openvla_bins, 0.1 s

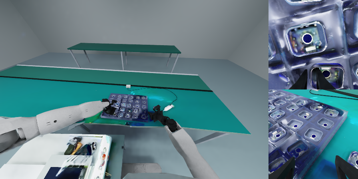R 160 203 704, -48 -24 84, 86 -34 39, 59. L -216 233 746, 6 59 81, 94 23 -24, 13. Base. Camera 716, 0 -72 -70

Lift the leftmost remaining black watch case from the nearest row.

128 128 128 128 128 128 172 128 128 128 128 128 128 34 128 128 128
